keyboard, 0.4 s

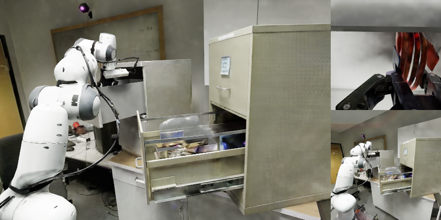R -356 165 1131, -21 95 25, -73 2 -68, 24. Camera 662, -1 24 97, 100 6 0

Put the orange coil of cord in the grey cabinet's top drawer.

> a1 f8 k1 q1 x24
